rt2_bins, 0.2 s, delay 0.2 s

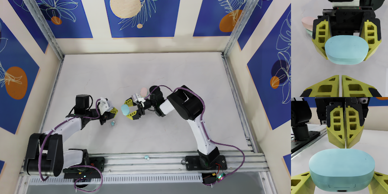R 261 97 85, -34 94 -4, 94 33 -2, 58. L 250 150 104, 33 -83 -44, -93 -37 1, 0. Camera -179 -9 961, 52 0 -86, -2 -100 -1

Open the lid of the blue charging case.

0 128 128 128 128 128 128 206 128 125 125 122 127 128 255
